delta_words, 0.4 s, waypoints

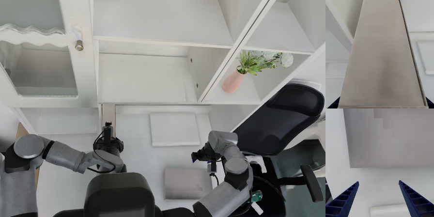R 468 1183 385, 1 99 -16, -100 0 -2, 85. L -40 1004 411, -8 63 77, 99 -1 12, 56. Camera 1257, 18 84 50, 98 -21 0

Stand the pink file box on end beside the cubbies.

R right 0 close 1 L up 2 away 4 tipaway 1 tipleft 1 close 41
